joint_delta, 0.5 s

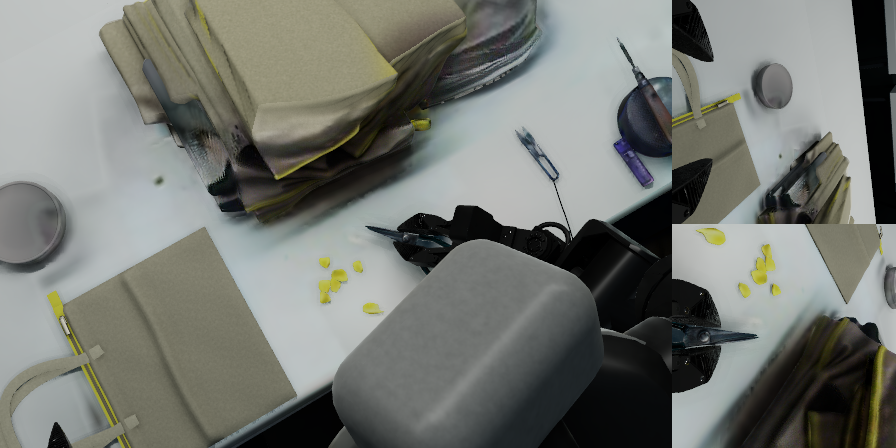R joints 44 -21 8 -137 10 34 28, 250 -113 28, 53 50 -69, 68 -73 0, 18. L joints 33 8 60 -140 1 46 -77, 270 439 213, 75 -33 -58, -39 -92 2, 92. Camera 160 56 1106, 14 -8 -99, -50 -87 0

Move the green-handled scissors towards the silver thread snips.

R538483430546464415518482
